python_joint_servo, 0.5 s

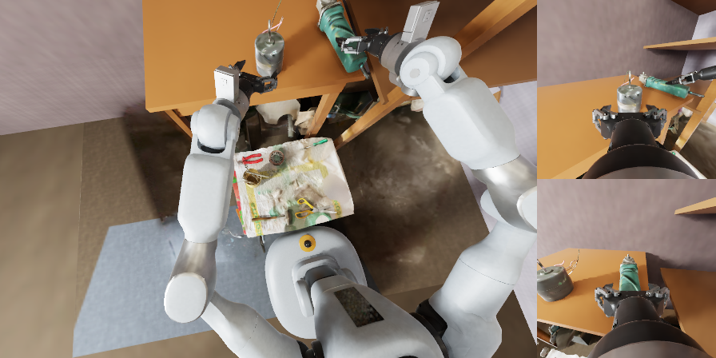R joints 53 66 -87 46 126 -34 16, 880 -225 570, 89 8 -46, 8 -100 -1, 101. L joints -43 -62 63 -52 -94 33 12, 842 79 567, 77 -53 -34, -57 -82 0, 101. Camera 398 174 1022, 20 -5 -98, -26 -97 0
right.servo_j([0.932, 1.159, -1.517, 0.798, 2.192, -0.597, 0.276])
right.gripper.move(0.101)
left.servo_j([-0.742, -1.074, 1.092, -0.904, -1.648, 0.572, 0.214])
left.gripper.move(0.101)

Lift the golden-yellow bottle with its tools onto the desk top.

right.servo_j([1.064, 1.018, -1.553, 1.084, 2.236, -0.504, 0.388])
left.servo_j([-0.750, -0.816, 1.138, -1.282, -1.730, 0.491, 0.075])
left.gripper.move(0.102)
